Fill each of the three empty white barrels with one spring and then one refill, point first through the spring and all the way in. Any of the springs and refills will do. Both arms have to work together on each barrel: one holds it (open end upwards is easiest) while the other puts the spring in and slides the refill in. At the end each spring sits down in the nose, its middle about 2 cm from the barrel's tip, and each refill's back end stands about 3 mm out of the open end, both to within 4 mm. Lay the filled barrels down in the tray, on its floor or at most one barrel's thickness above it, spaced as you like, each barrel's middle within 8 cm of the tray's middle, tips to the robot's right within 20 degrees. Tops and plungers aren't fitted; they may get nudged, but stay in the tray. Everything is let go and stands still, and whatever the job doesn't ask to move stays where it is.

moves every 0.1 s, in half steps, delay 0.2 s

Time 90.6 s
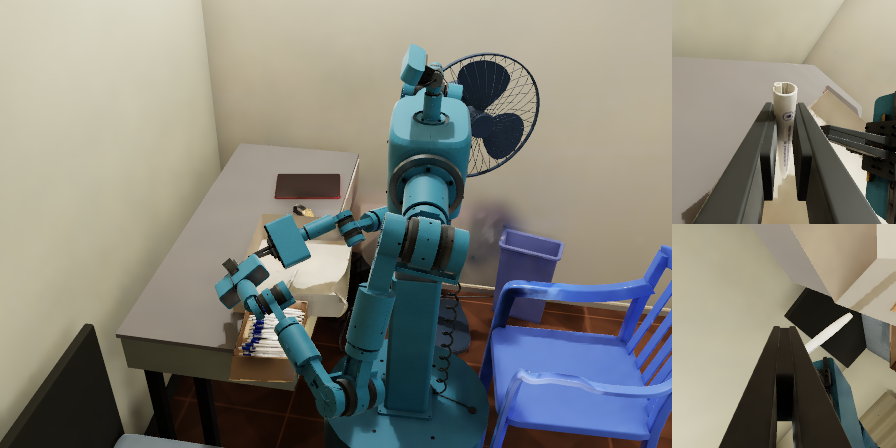C534 R440786626410524464542566438000e568787695 L431780613470530591572445542009e501774488

R566540549564492481500e489508548 L546530528486486427491
R563506546553484472500e456506549 L549530530484480430491
R562486540545476463500 L547532532481476434491
R556468537537474460500 L547532532475470439491
R553462533534474457500 L549532530470464444491
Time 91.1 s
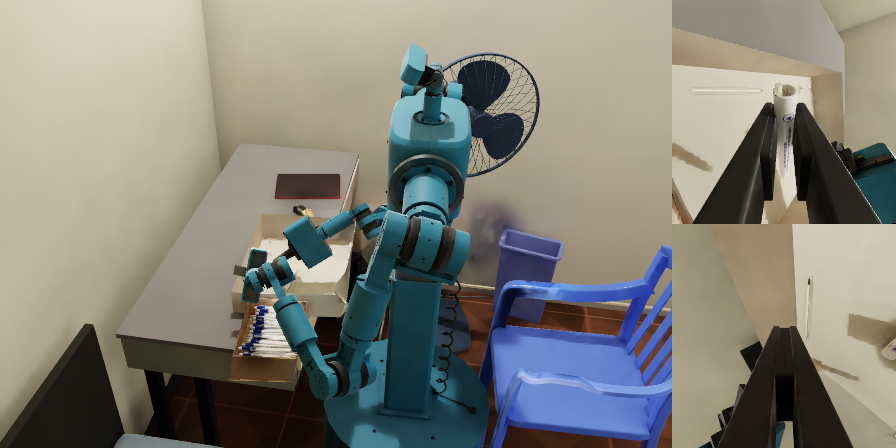C534 R457797640418554481557581486000e569787700 L443790619488557582512419558009e498777505

R551460531533470459500e374472481 L551530533467460452491
R553464531531466461500e370464494 L547530532464458461491
R554478539531458463500 L549530533466454460491
R556488541528454466500 L551530533468448460491
R563506544524448468500 L551532533472446459491
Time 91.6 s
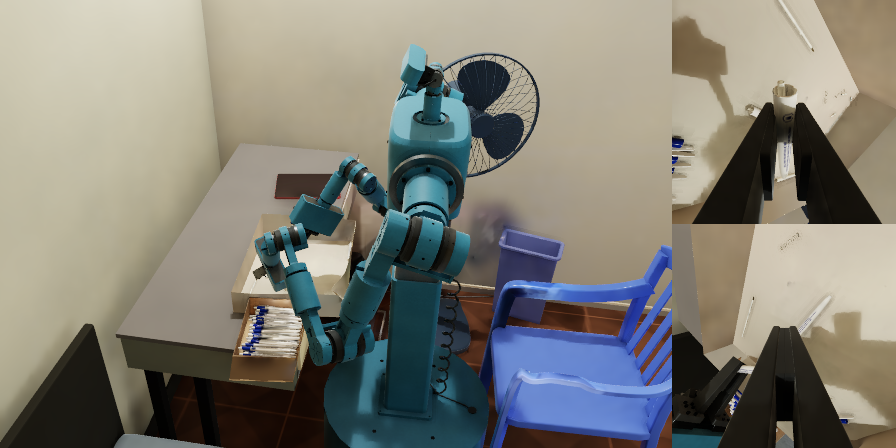C534 R474791650454587486582548532000e543782697 L456800626494583555451450571009e497777532

R565518543520444471500e460490546 L551532535474442459491
R569532547516440473500e473498568 L547530530477444463491e514482569
R568542551513436476500 L544526528483450466491e504482544
R570550553513434476500 L524534513489472479491
R570552551511434476500 L509542507495490493491
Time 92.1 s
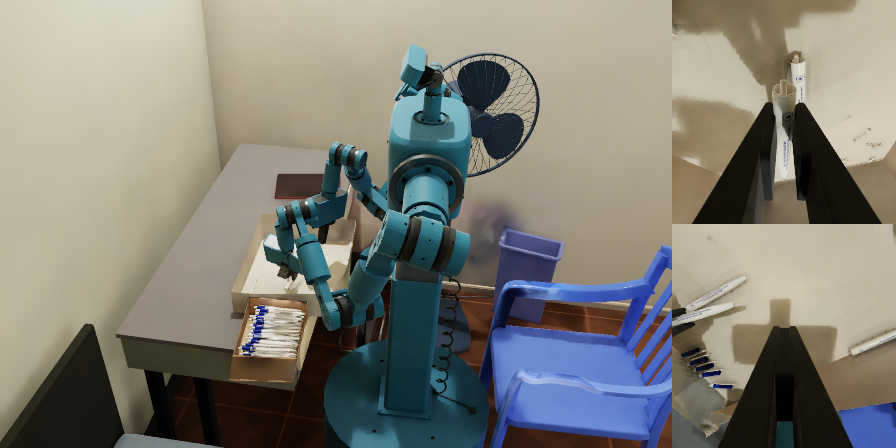C534 R493795662488599490559515579000e532778705 L469809634505595531408493538009e503774556

R561552544509446479500 L502532502
R552554537508456483500e513502561 L502518500e480500475
R531544522505476491500e513502547 L500508498e474498473
R512536510502494498500 L497502494
R505518503
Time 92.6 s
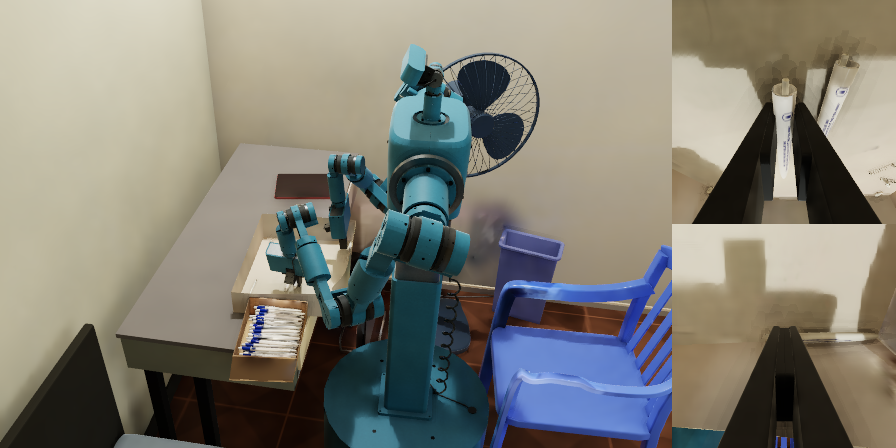C534 R509809673511599498512500599000e535780720 L472816636509595528404500529009e503774557

R503504504
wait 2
R500502500
R502504500
hold
R500504500
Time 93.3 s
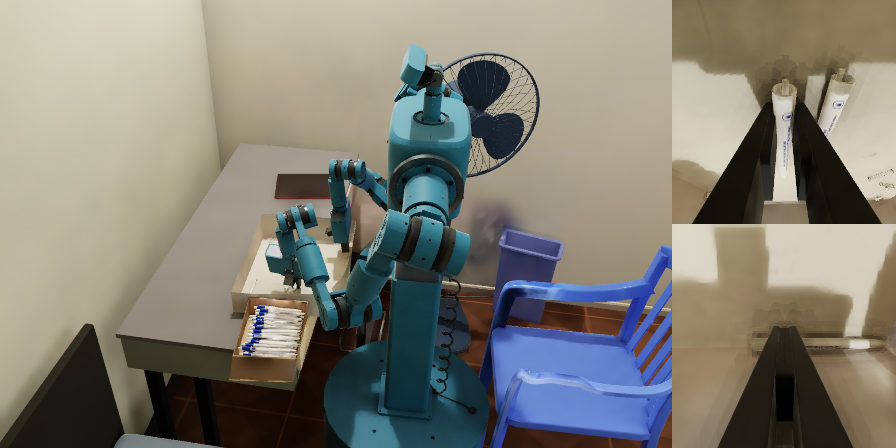C534 R510813674512599499511500599000e537781723 L472817635509596528404500529009e501774555

R500504500
R502504500e509506491
R502504500e510506488
R504504497
hold
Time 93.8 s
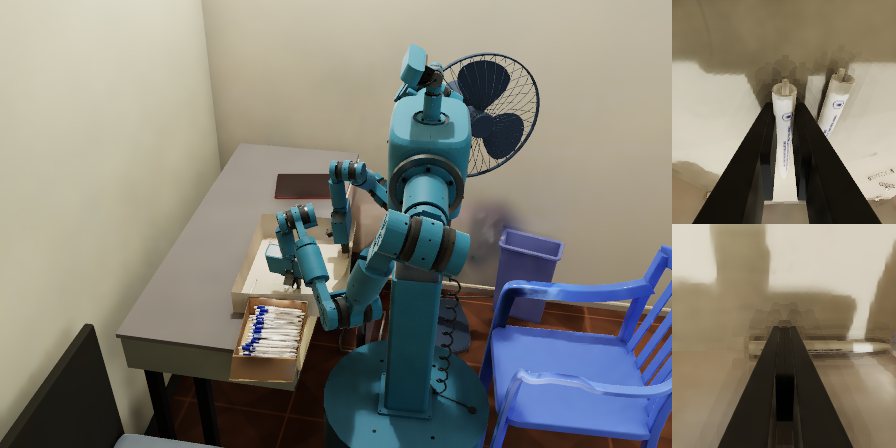C534 R511814674511599499510500599000e538781723 L472817635509596528404500529009e501774555

R500502500
R500504500
hold
R500504500
R500504500e509504489
R500504500e510506486
R499502496
R500502498
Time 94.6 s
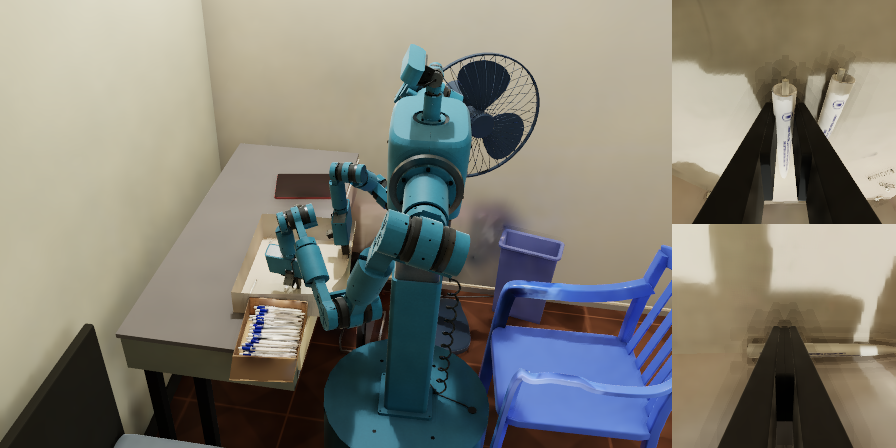C534 R511815674511599499510500599000e540782722 L472817635509596528404500529009e501774555

R500504500
R500504500
hold
R500504500
R500504500e510504488
R500500500
R500500500
R498498502
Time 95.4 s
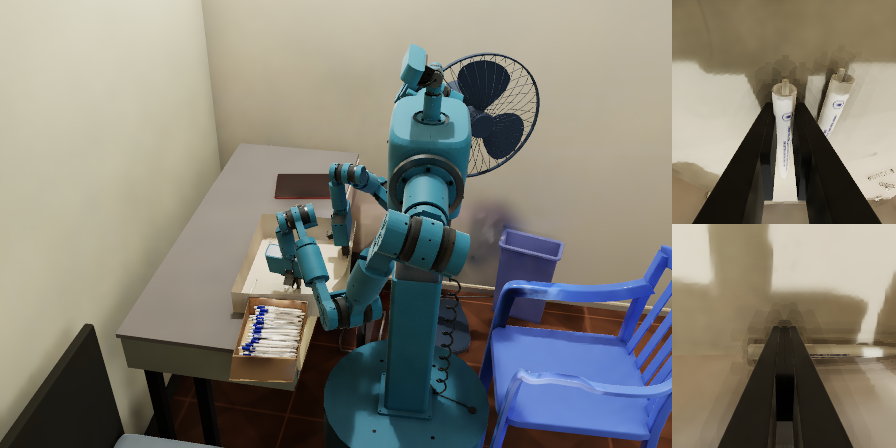C534 R511816674512599499510500599000e542783721 L472817635509596528404500529009e501774555

R500498500
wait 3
R498500498
R494500499
R492500497
R489500495
R487500496
R487500496
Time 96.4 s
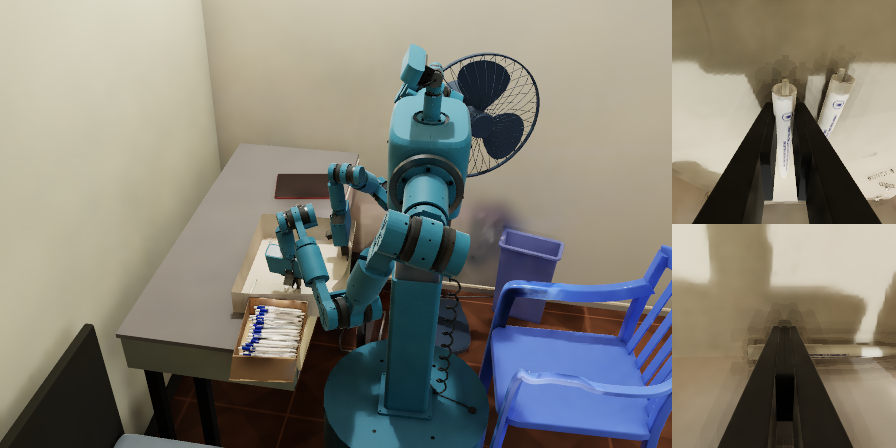C534 R510816674512599499510500599000e541783720 L472817635509596528404500529009e501774555

R487500494
R487500494
R487500494
R487500494
R487500496
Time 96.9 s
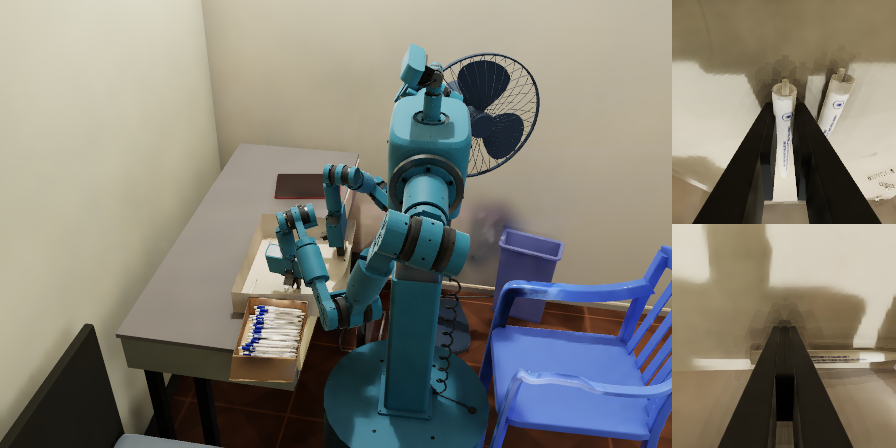C534 R506816673512599499511499599000e538782719 L472817635509596528404500529009e501774555

R487500496
R494488497500500500520e494498487
R498476498500500500520e492498483
R499486496500500500510
hold
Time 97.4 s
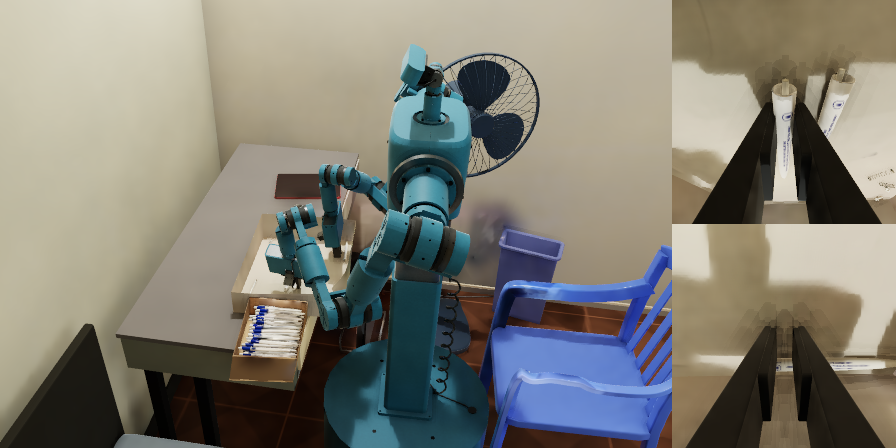C534 R504814671512599499510500599015e536781717 L472817635509596528404500529009e501774555

hold
hold
R498498498501506496500
R497496496505514491500
R495494491512530482500
R492492485516542473500
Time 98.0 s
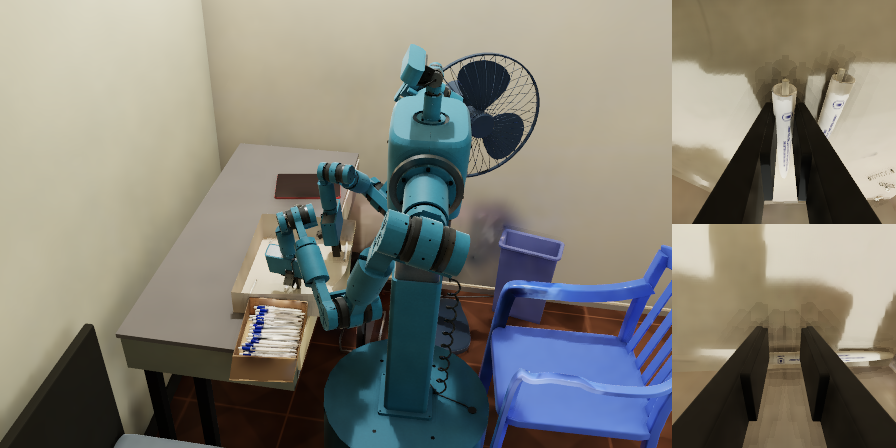C534 R503813671514599500514498599020e534780714 L472817635509596528404500529009e501774555

R491488477520550467500e445468457
R488486475521558463500e439462468
R486488484522566473500
R492490483525574480500
R501498490521568505500e513510506
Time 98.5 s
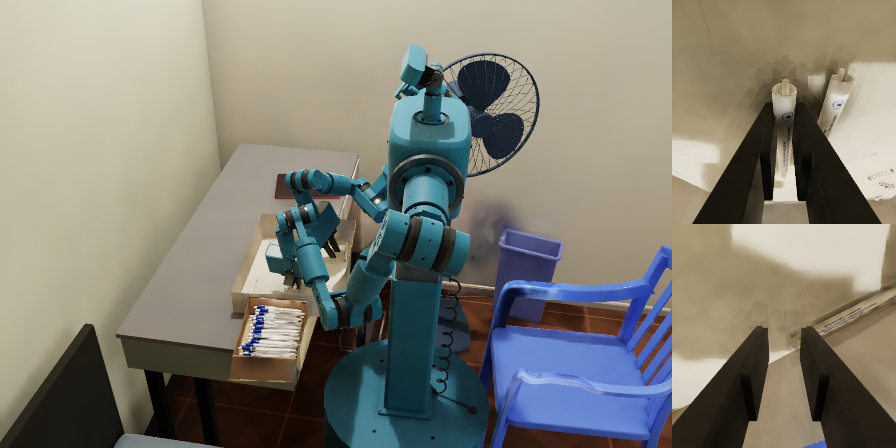C534 R501810667542591503555472579020e525775704 L472817635509596528404500529009e501774555

R504506499520562529500e539528533
R508512515518550542500
R512512516517538548500
R520510527518540544500
R523504535515544536500e558526538
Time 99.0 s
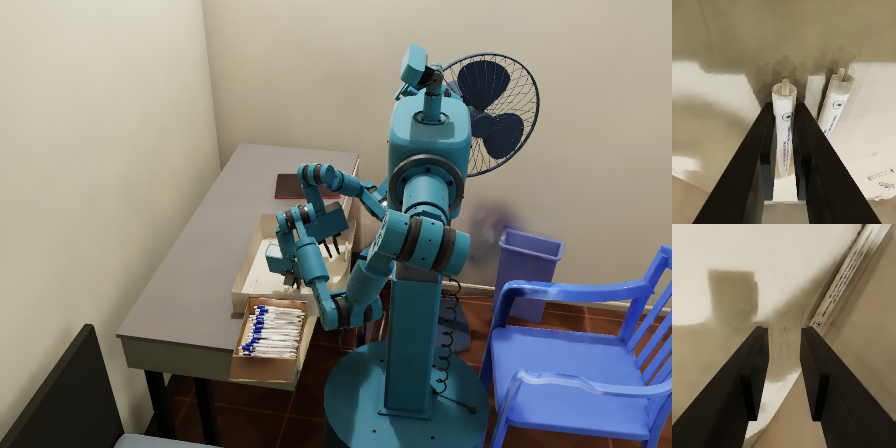C534 R501811667524597498593478528020e532778704 L472817635509596528404500529009e501774555

R519492548506536501500e512506531
R514480559496526470500
R503482538492520475500
R501488520494512485500
R501494508497504494500e485494520
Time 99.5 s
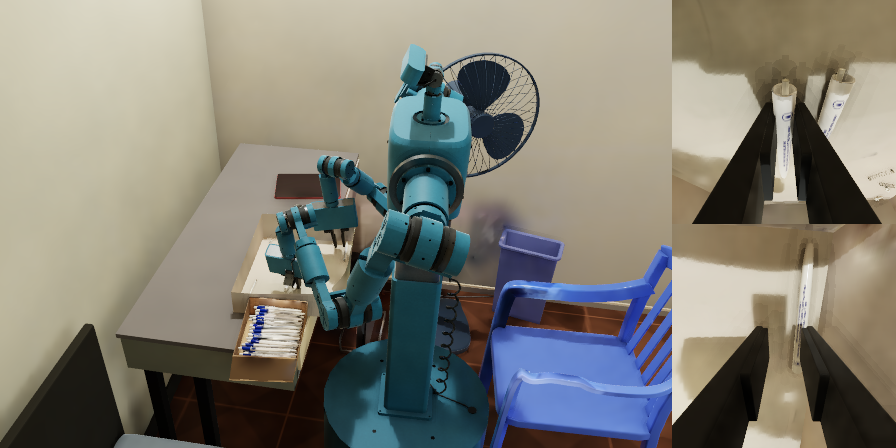C534 R505809679517599500598483494020e540783710 L472817635509596528404500529009e501774555

Re489496522
R499502504
hold
hold
hold
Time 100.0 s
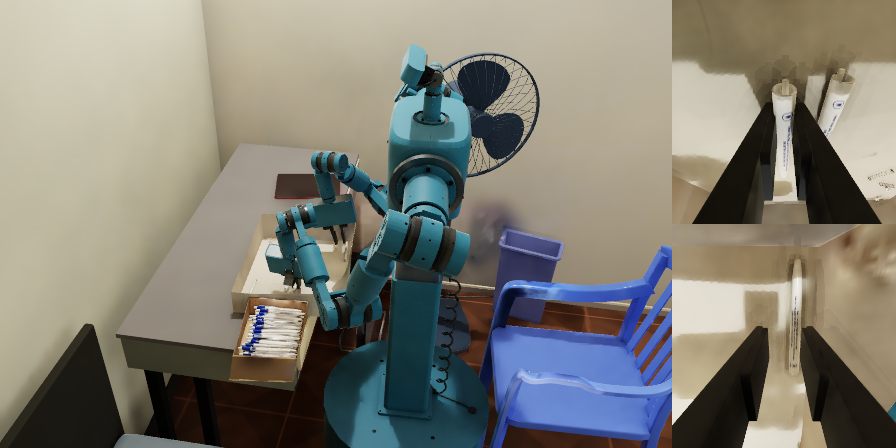C534 R506808680522598498597478491020e538782712 L472817635509596528404500529009e501774555

hold
R506508499499500496495
R512516500499500494495
R516526502501500492500
R523534503500500488500e507502535
R516528502499500492500e502500540
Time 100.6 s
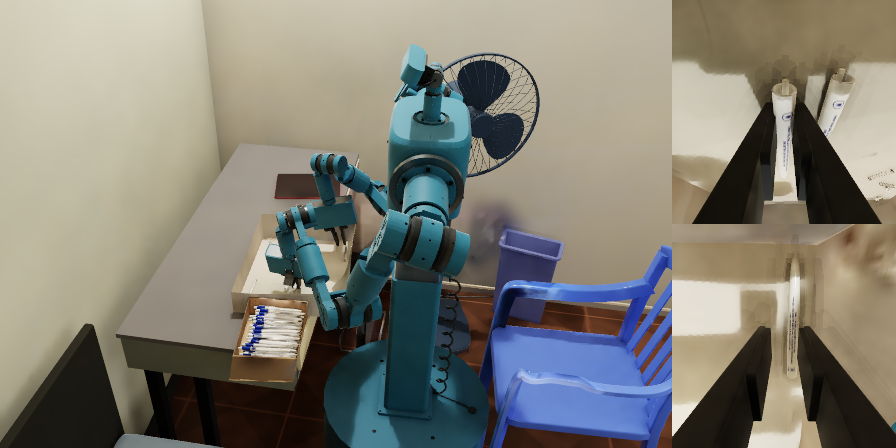C534 R507810680525597498596475491017e538782713 L472817635509596528404500529009e501774555

R509520507
R505510503
hold
hold
hold
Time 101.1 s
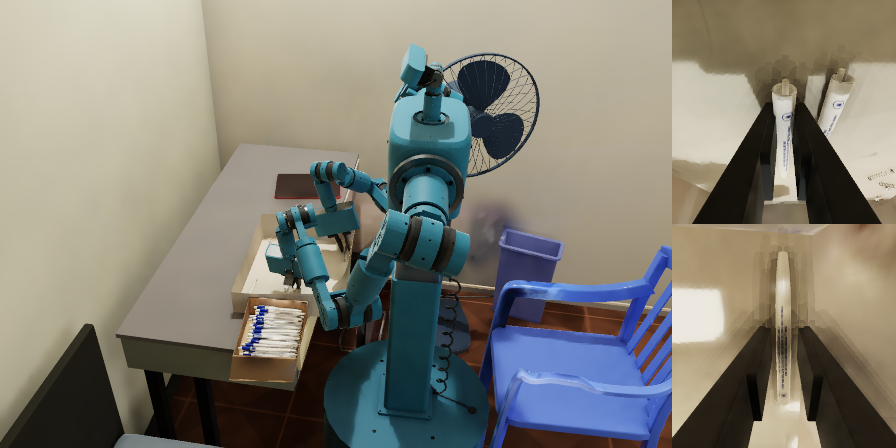C534 R511816680529596497595471491017e540783718 L472817635509596528404500529009e501774555

R500502500
R500504500
hold
R500504500
R500504500e492496517
R500504500e491494519
R500500500
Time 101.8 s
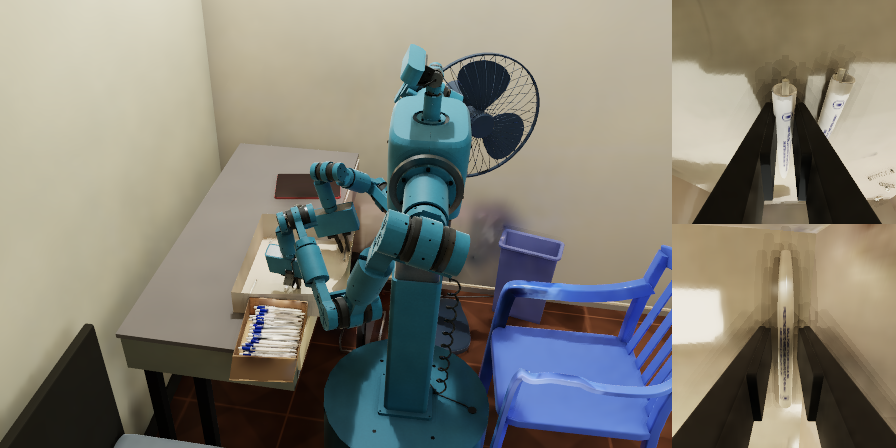C534 R510817680529596497595471491017e540783719 L472817635509596528404500529009e501774555

R500500500
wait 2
R500500500500500500495
R500502500500500500495
R500502500500500500495
R500500500500500500495
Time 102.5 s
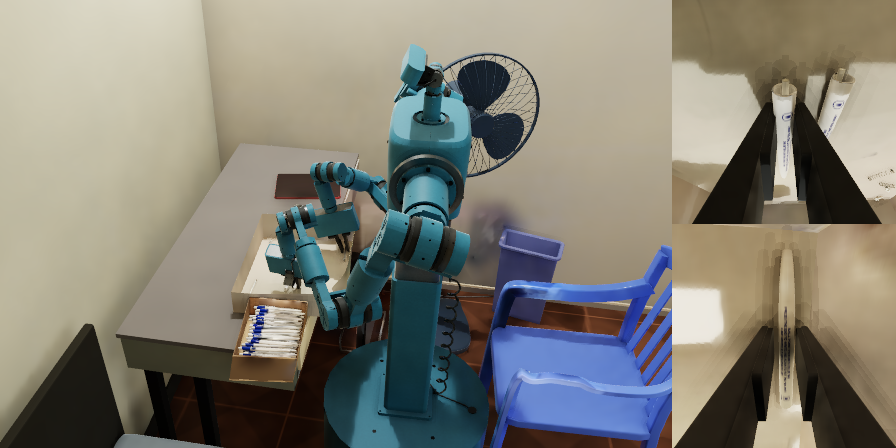C534 R510817680529596497595471491013e539782721 L472817635509596528404500529009e501774555

R500500500500500500495
R500500500500500500495
R500500500500500500495
R496490501500500500507 L500500500500500500514
R492482501 L500500500500500500508
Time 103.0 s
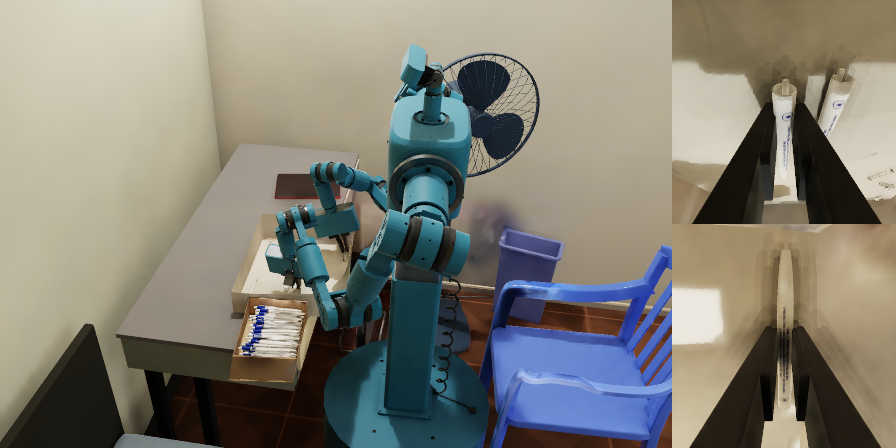C534 R510817680529596497595471491009e539782720 L472817635509596528404500529009e501774555

R482460499
R472440500498502502500
R454426490493506505500e435468499 L497488496
R441416480489510508500e422458503 L497476492e485494492
R431424469484514512500 L486458486511514507511e473496467
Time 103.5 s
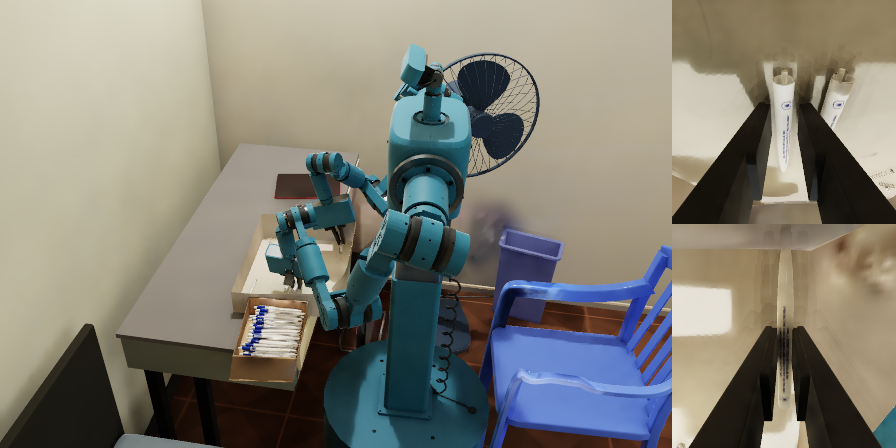C534 R506807680529596496595471490009e532779718 L472816635509596528404500529017e501774554

R425434454478520515500 L473444478520528515511
R426446450476524516500e459472512 L464456475527540522500
R426454446474524518500e471478520 L456466478534552528500
R424462450475522520500 L454468472537552531500
R426466446475522520500 L452470472535550533500
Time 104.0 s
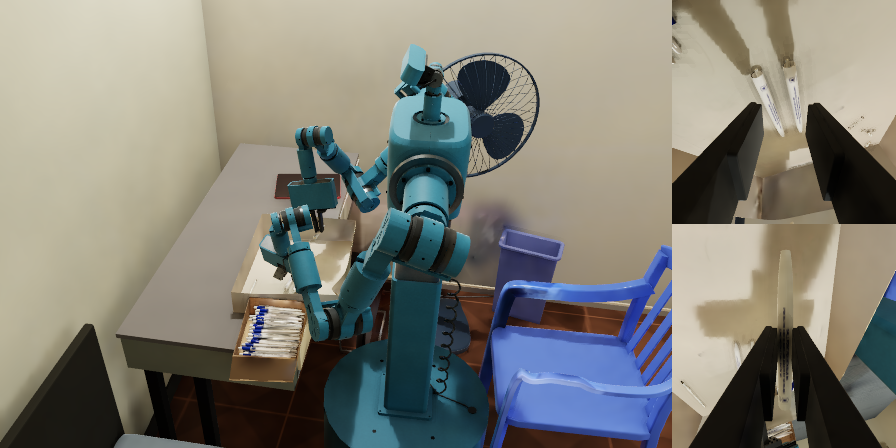C534 R487789669514595474595480478009e518771718 L466805631506590543417481552028e495774542

R428472446475522520500 L453470470532548540500
R425476442473522520500 L451470470532546544500
R425484444475522520500 L452470472531542550500
R425488444475520524500e524516501 L451470470530534554500
R427494442473518524500e531520504 L454468472528530557500e523506432
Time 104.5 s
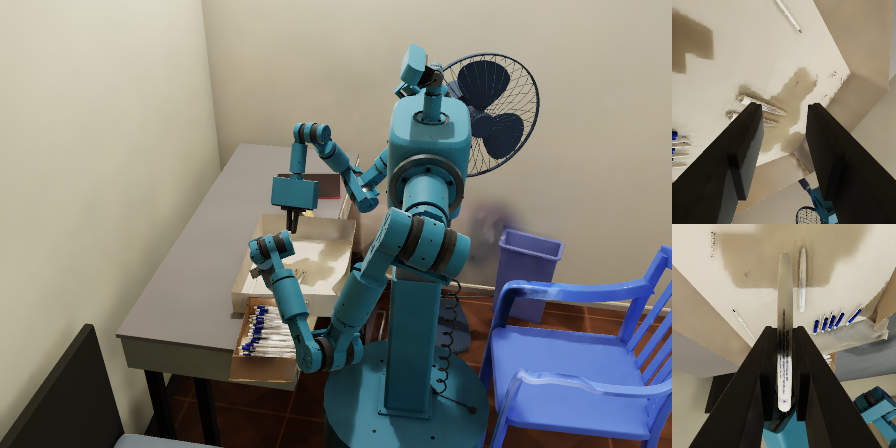C534 R466781654486586450591491460009e519772716 L453795625503572569466435568028e490773517

R426502446475518524500 L454470472526526559500
R425508444475516524500 L456470474521522564500
R429514441475514524500 L456472472517518566500
R427520442475514526500e542522486 L456472472516514568500
R429524441475512526500e535516489 L456472472512508569500
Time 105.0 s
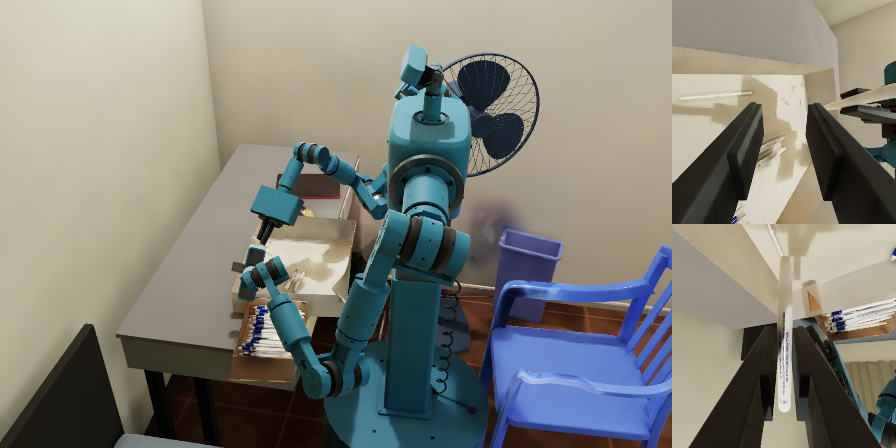C534 R443780638458563435584501446009e528778713 L440785619488549586530419550028e495773499

R438524448481510523500 L458472474508504570500
R447522451482510519500 L458472476508500570500
R467508450486506514500 L465478479507500562500e520500471
R487500453493504507500e496496488 L471482482503500552500
R500490454e491494495 L480488489503500534500
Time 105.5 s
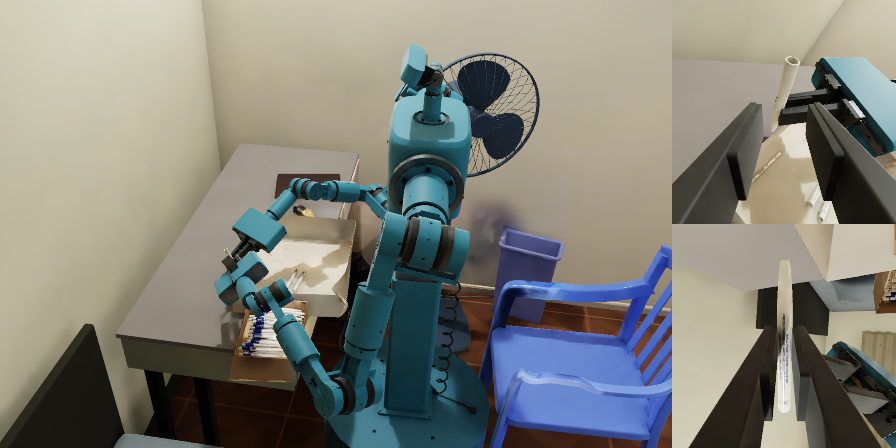C534 R426784623439538430577507437009e537781706 L428776613468524592579453540028e501773487

R508486454498500502500 L489492491503500520500
R507486467 L493498495501500510500
R509490475e490496501
R504494487e490496512
hold
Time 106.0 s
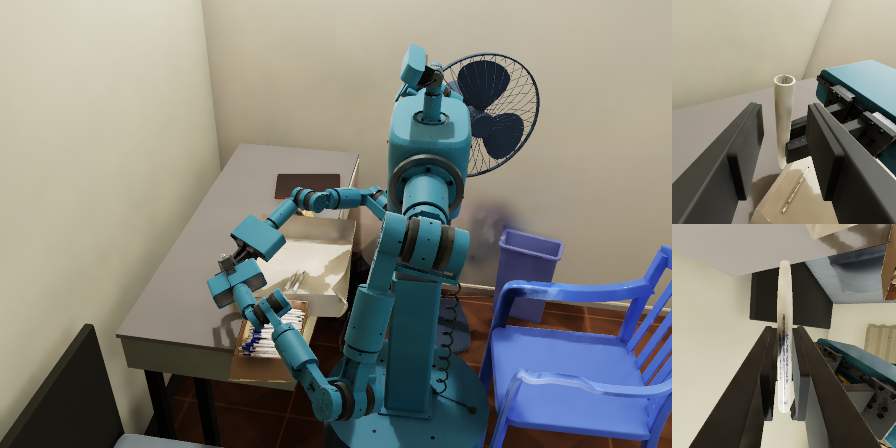C534 R426781612437534430576507435009e536780701 L424774610464513592588472539028e500770482

hold
hold
L500500500500500500472e505506505
L500500500500500500472e505506505
L498498500500498500485
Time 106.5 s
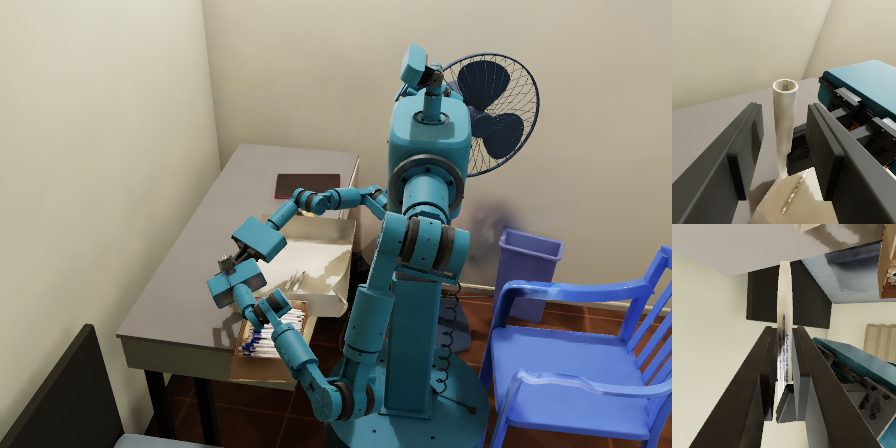C534 R427781610437534430576507435009e535780702 L424774610464513592588473539021e500770482

L500500500500500500491
L502500500500500500491e497496496
L500500500498500500491
hold
hold
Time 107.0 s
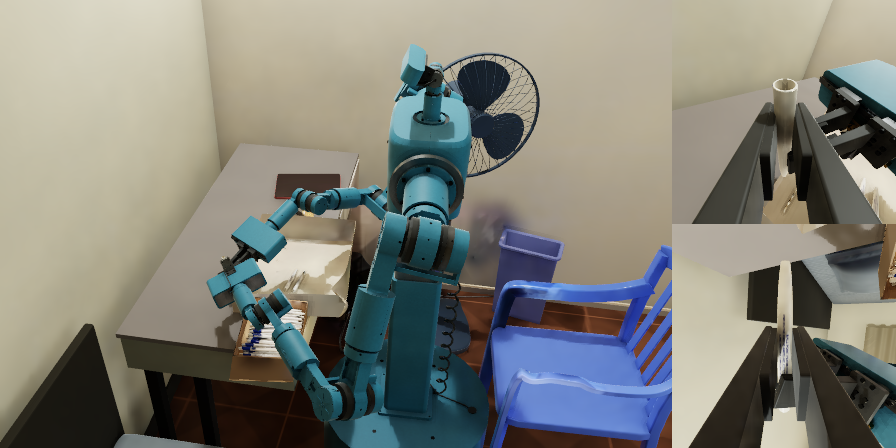C534 R427781611437534430576508435009e535780702 L424774610463514592588473539009e500771482

hold
hold
R500500500500500500514
R500500500500500500510
hold
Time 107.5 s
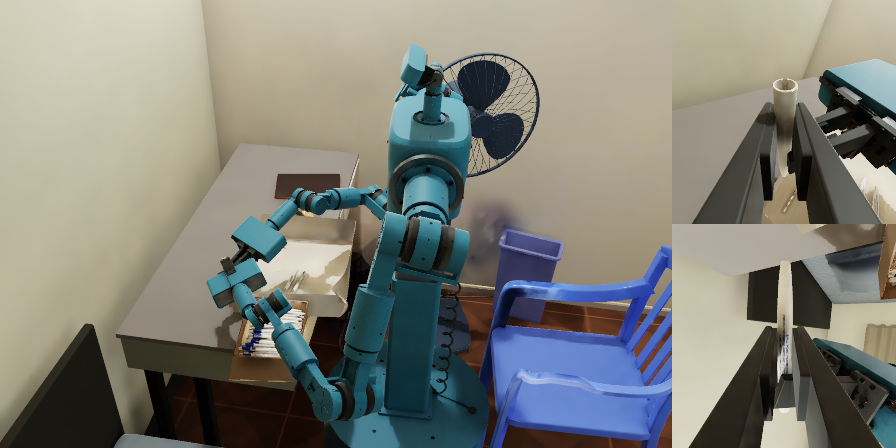C534 R427781611437534430576507435013e535780702 L424774610463514592588473539009e500771482

hold
hold
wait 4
R509494509
R519488520e498502541
R532488544507502495495e498504555
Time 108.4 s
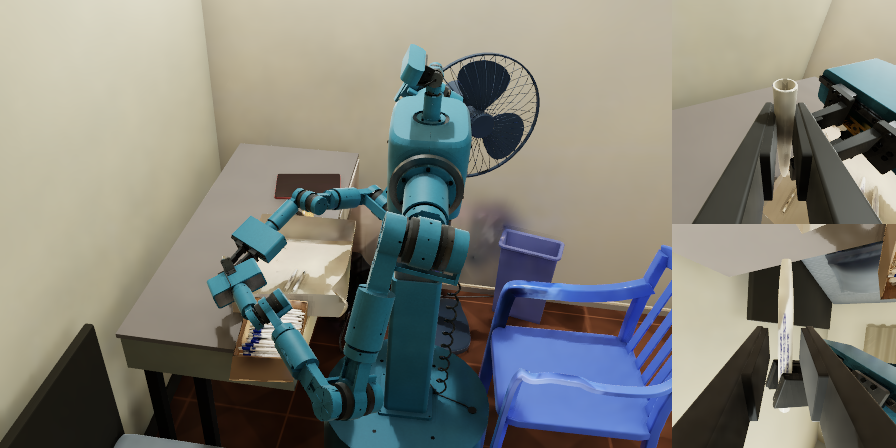C534 R427780611437533430576508435020e535780703 L424774610463514592588473539009e500771482

R544490567515504490495
R539520575525508478500
R533552578536510467500
R529556579538512466500
R528556581538512466500e452474521
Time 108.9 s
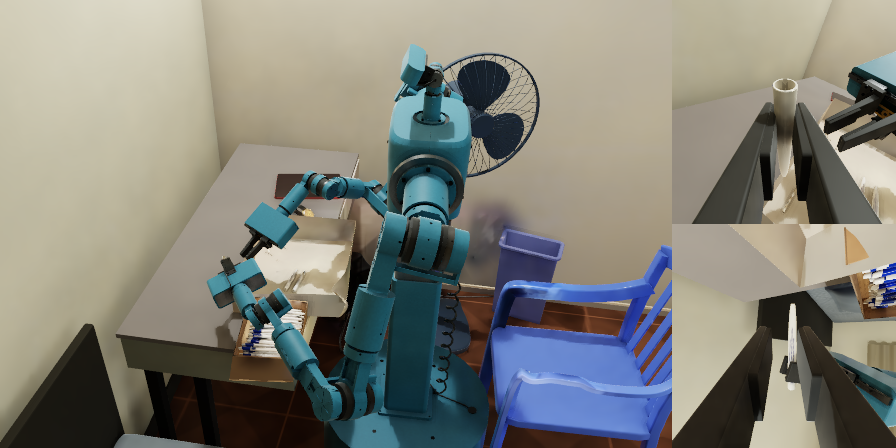C534 R436783626440552440574507433016e534780712 L424774610463514592588473539009e500771482

R529556579536512467500e448470519
R528554581538512468500
R527554579538512466500
R527556579537512464500
R521554566532510471500
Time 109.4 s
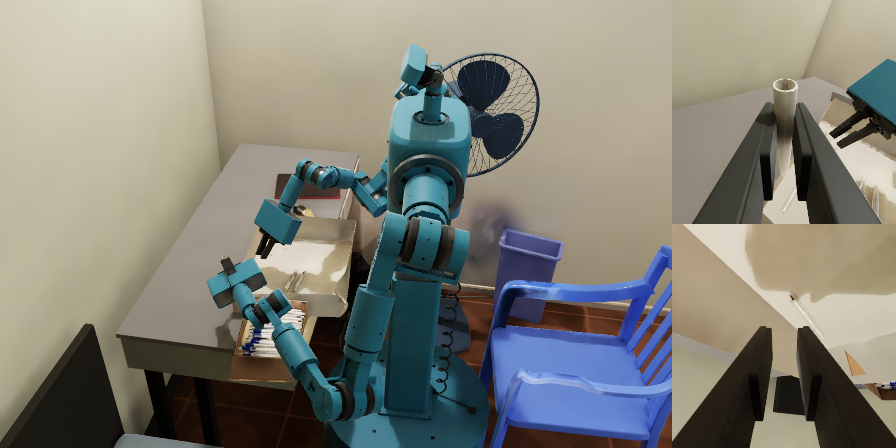C534 R445799649458586472568509427016e523774715 L424774610463514592588473539009e500771482

R516554554527508476500e475480506
R506546529514504488500e484488512
R495534509
R499518504
R500504502
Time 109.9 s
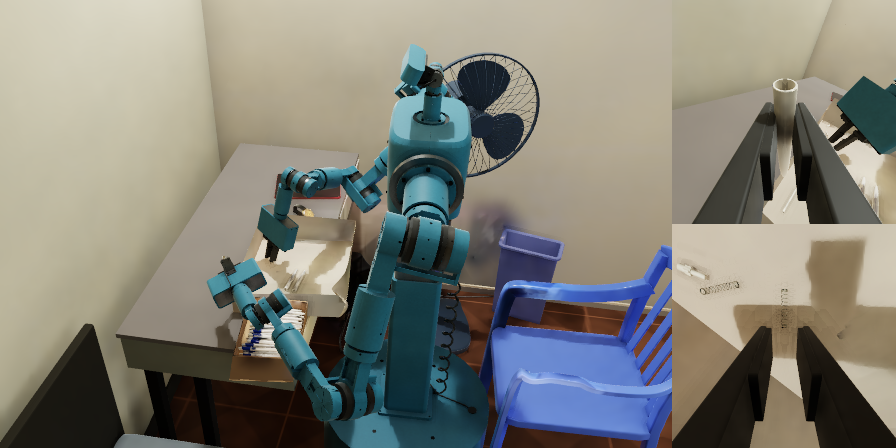C534 R449813663477597496565512425016e516769714 L424774610463514592588473539009e500771482

hold
hold
R498502500
R498504500
hold
R498502498500498498500
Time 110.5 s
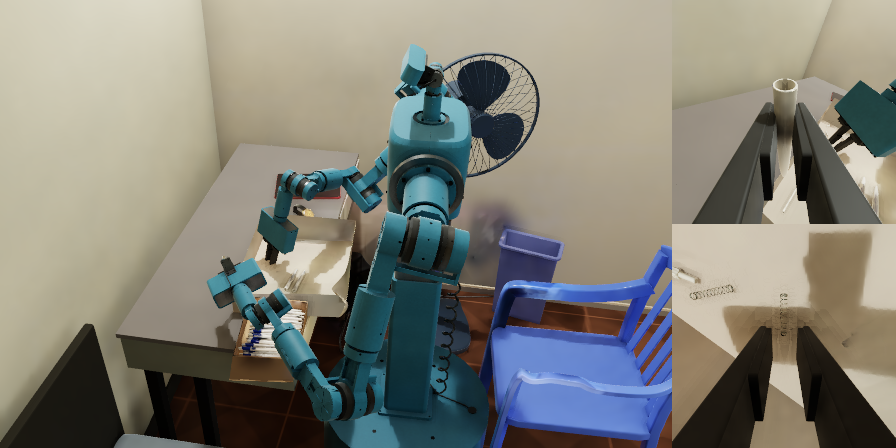C534 R449815663477597496565512425016e516769715 L424774610464514592588473539009e500771482

R498504498e490492512
Re490492514
R498502502
R498504500500498500500
R498504500
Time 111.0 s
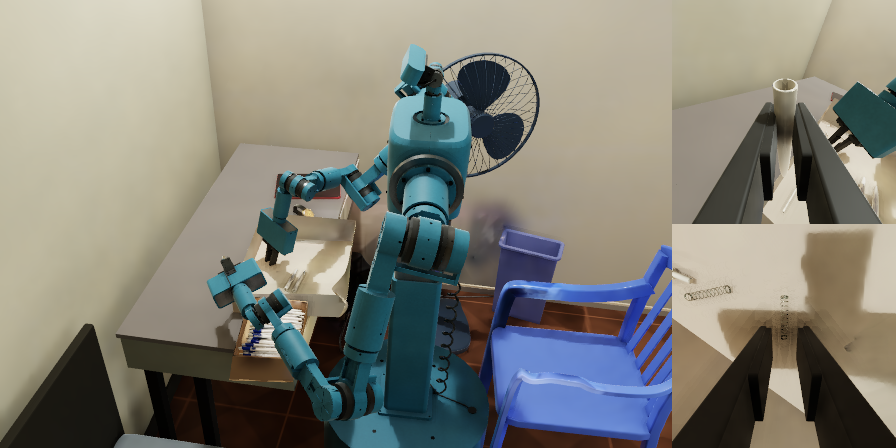C534 R449816663478597496565512425016e515768716 L424774610464514592588473539009e500771482

hold
R500504500
R500504500
R500504500e493494511
R500504500e491494511
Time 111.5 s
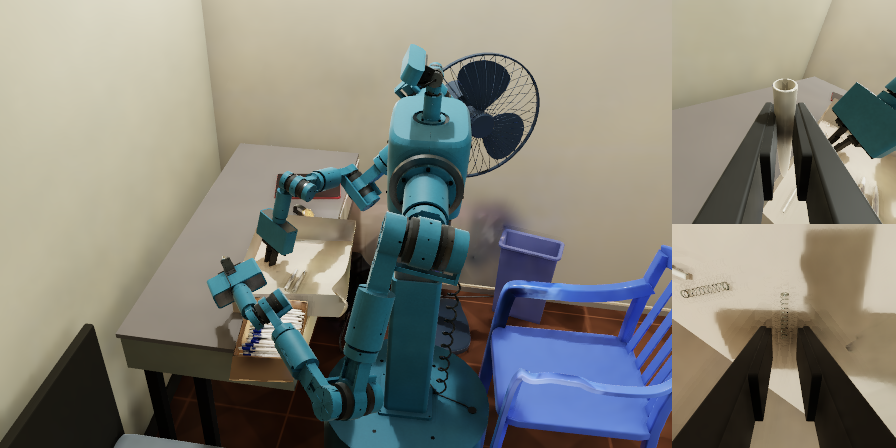C534 R449816663478597496566512426016e515768716 L424774610464514592588473539009e500771482

R500500500
R500500500
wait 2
R500502500500500500495
R500502500500500500495
R500502500500500500495
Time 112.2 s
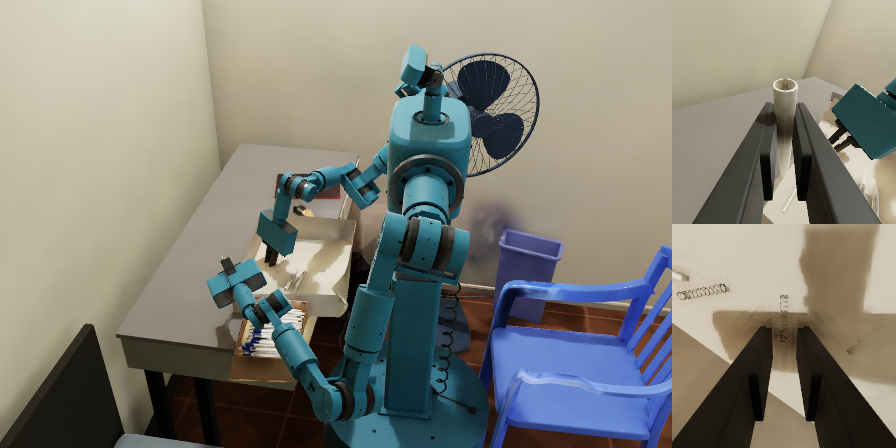C534 R449817663478597496566512426015e514767718 L424774610464514592588473539009e500771482

R500500500500500500495
R500500500500500500495
R500500500500500500495
hold
hold
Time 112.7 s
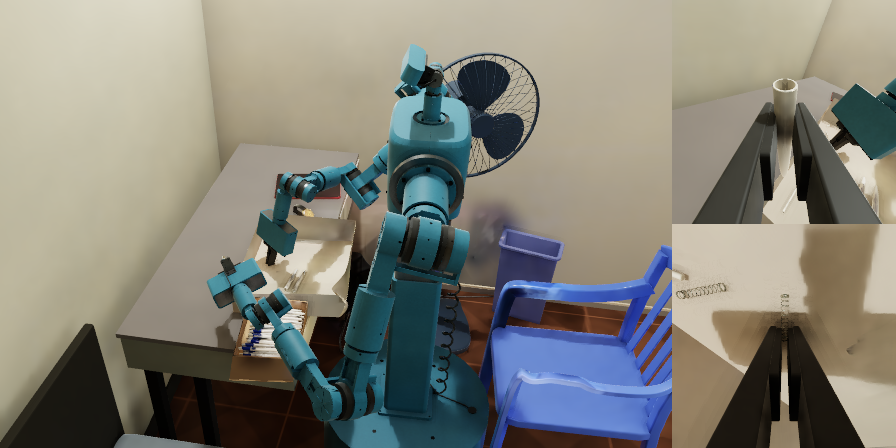C534 R449817663478597496566512426003e514767718 L424774610464514592588473539009e500771482

R502486500
R502470500500500500507
R501436492494498503500
R500408484491498505500
R486398460480494515500
R473394437469490523500
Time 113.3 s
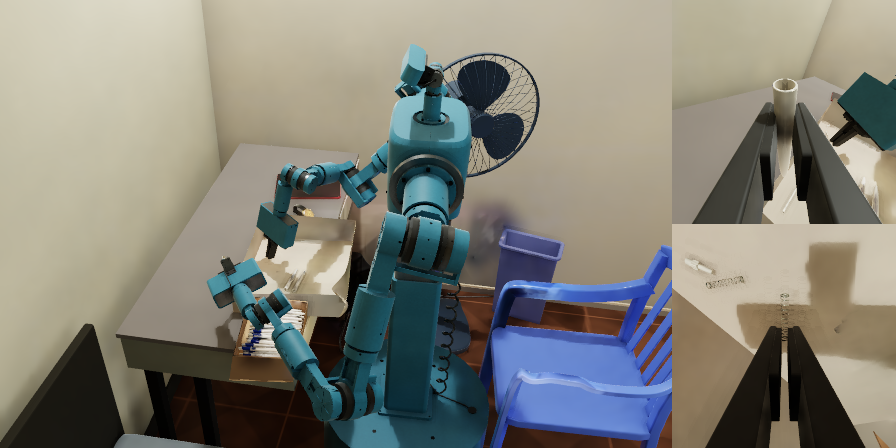C534 R449807662477597493567511426004e512766718 L424774610464514592588473539009e500771482

R470404430465488525500
R465414424463488527500
R467422422461490528500
R467426420462490530500e515514504
R466432418464490531500e520518501
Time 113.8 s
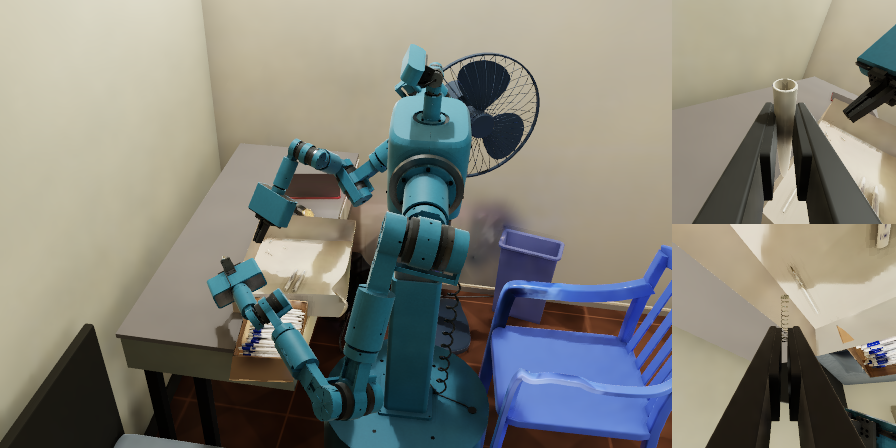C534 R441781644458583462572504430004e511765718 L424774610464514592588473539009e500771482

R464436418464492533500
R464442416462494534500
R466448416465494535500
R466454418465496535500
R468460420466498533500
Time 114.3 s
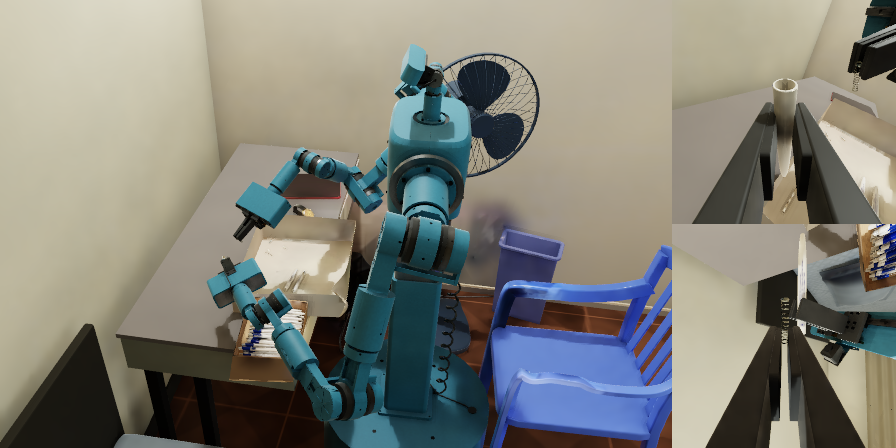C534 R431762621441545434576505435004e518771715 L424774610464514592588473539009e500771482

R473486437477500523500e516508471
R477510455486500514500e502500484
R487518480495498507500
R497518496
R500508500
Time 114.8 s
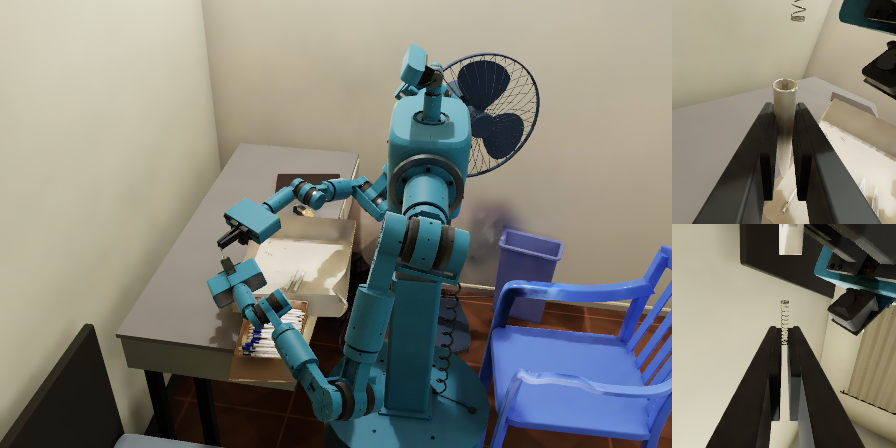C534 R423756604435514426576508435004e525775707 L424774610464514592588473539009e500771482

hold
hold
hold
R502506502
R503512504
R503518506
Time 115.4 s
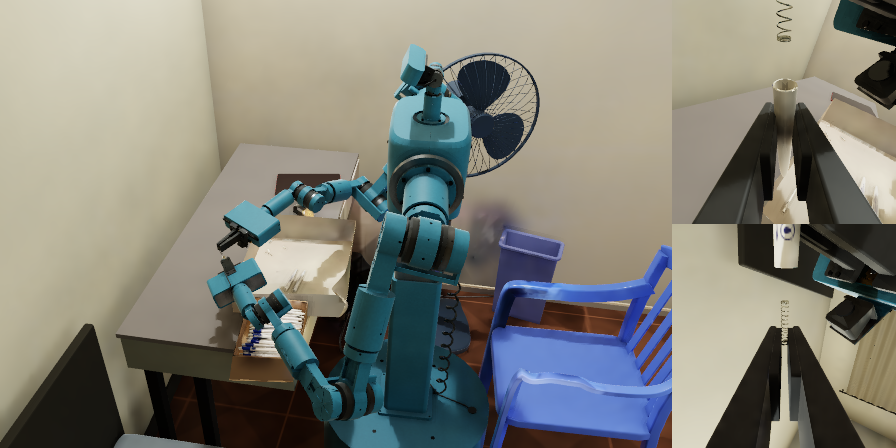C534 R423757603435514425576508435004e525775707 L424774610464514592588473539009e500771482

R503518508
R503518506
R503518506
R503518506
R503516506e498500516
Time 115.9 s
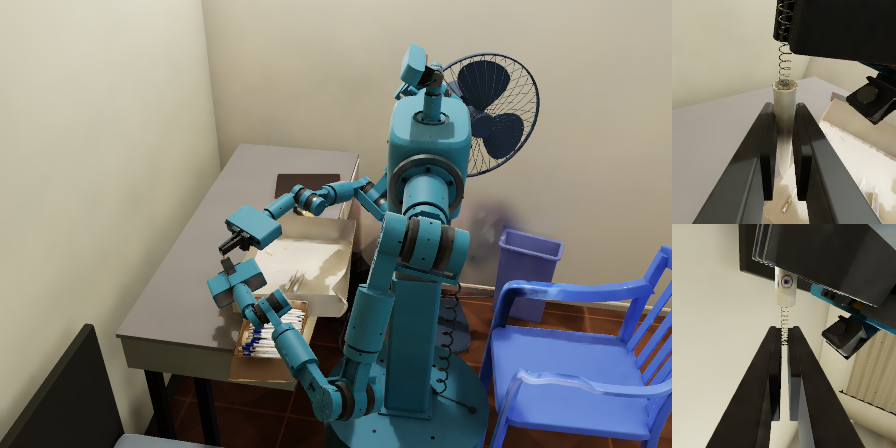C534 R423762605435514425576508435004e527776709 L424774610464514592588473539009e500771482

R503508504e496498513
hold
hold
hold
R498500500500500500514
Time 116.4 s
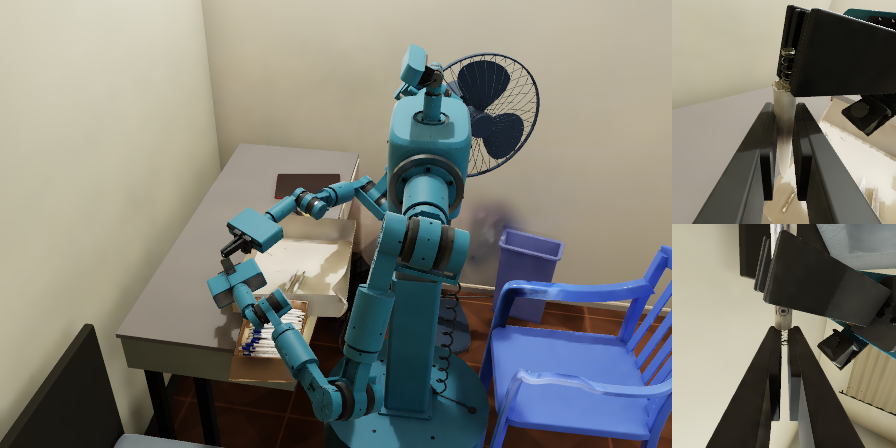C534 R424764606435514425576508435004e528777711 L424774610464514592588473539009e500771482

R500500500500500500511
hold
hold
hold
hold
